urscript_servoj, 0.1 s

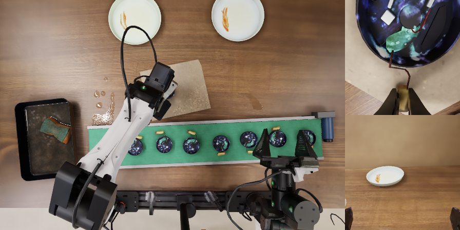R joints -8 1 0 -2 -6 1, 246 -265 185, 100 -4 -5, -4 -100 -1, 94. L joints -25 117 78 -52 0 11, 331 95 21, -1 0 -100, -57 -82 0, 9. Camera 288 32 749, 1 0 -100, 0 -100 0
servoj([-0.1314, 0.0245, 0.0066, -0.0264, -0.0992, 0.0176]) # right
rq_move(0) # right
servoj([-0.4388, 2.0412, 1.3610, -0.9018, -0.0073, 0.1852]) # left
rq_move(231) # left

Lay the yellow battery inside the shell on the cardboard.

servoj([-0.4400, 2.0305, 1.3662, -0.9108, -0.0079, 0.1844]) # left
rq_move(255) # left
